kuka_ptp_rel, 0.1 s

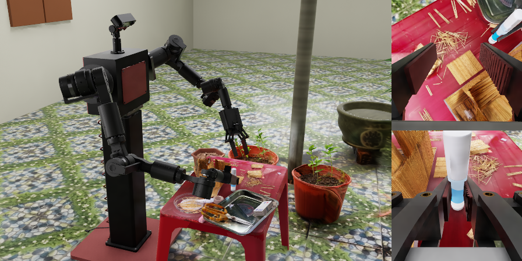R joints -70 84 111 -64 75 85 -94, 537 -82 47, 4 86 -50, 100 -5 0, 14. L joints 35 79 -44 -92 -33 77 -45, 537 48 131, 42 -37 -83, -59 -81 7, 57. Camera 939 -1676 886, -32 88 -34, 94 34 0

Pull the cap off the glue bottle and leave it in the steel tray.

R: GRIP(6.7)
L: PTP_REL {A1 0.38, A2 -0.10, A3 0.79, A4 -0.85, A5 0.24, A6 -3.78, A7 3.92}
L: GRIP(51.2)
